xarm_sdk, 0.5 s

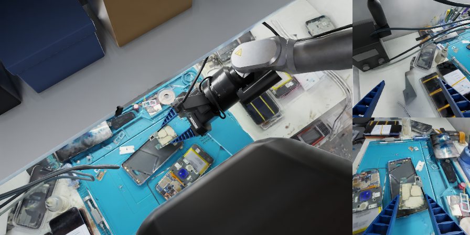R 326 -107 34, 5 81 -59, 100 -6 0, 48. L 249 409 155, 76 -33 -56, -40 -91 -1, 101. Camera 138 0 793, 27 -18 -95, -56 -83 0
right.set_servo_cartesian([326.2, -107.4, 33.8, 179.5, -54.2, 86.9])
right.set_gripper_position(405)
left.set_servo_cartesian([249.0, 409.3, 155.4, -178.9, -55.7, -24.8])
left.set_gripper_position(850)

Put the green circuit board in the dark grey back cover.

right.set_servo_cartesian([320.5, -100.1, 31.7, 179.5, -54.2, 89.4])
right.set_gripper_position(280)
